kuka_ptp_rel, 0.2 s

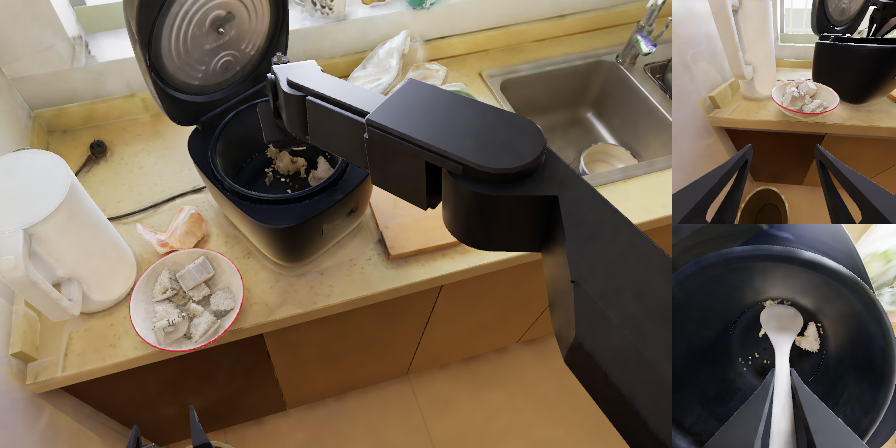R joints -82 -6 98 -27 -102 -32 60, 676 -12 176, 29 4 -96, 0 -100 -4, 16. L joints -28 1 10 119 4 -5 -15, 307 253 89, 97 7 -24, 7 -100 0, 71. Camera 113 71 773, 54 -15 -83, -27 -96 0

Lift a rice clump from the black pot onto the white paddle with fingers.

R: PTP_REL {A1 0.40, A2 -0.04, A3 -0.03, A4 0.07, A5 0.04, A6 -0.05, A7 -0.31}
R: GRIP(0.0)
L: GRIP(70.4)
